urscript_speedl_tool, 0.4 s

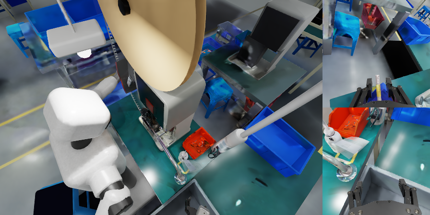R 178 896 9, 41 59 70, 86 -1 -50, 72. L -21 942 894, 88 47 4, 27 -45 -85, 27. Camera 1049, 0 84 54, 100 0 0

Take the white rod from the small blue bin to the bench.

speedl(in_tool([0.000, 0.000, 0.000, 0.00, 0.00, 0.00]), a=5) # right
rq_move(0) # right
speedl(in_tool([-0.004, 0.000, 0.012, 0.00, 0.00, 0.00]), a=5) # left
rq_move(163) # left
